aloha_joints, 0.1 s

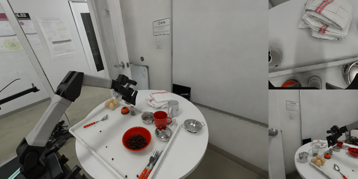R joints 7 144 113 -18 6 9, 597 64 105, 66 -1 -75, -6 -100 -3, 57. Camera 135 -518 575, 59 68 -44, 69 -70 -15
[0.122, 2.514, 1.973, -0.322, 0.096, 0.152, 0.77]

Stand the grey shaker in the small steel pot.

[0.116, 2.603, 2.026, -0.360, 0.088, 0.132, 0.77]
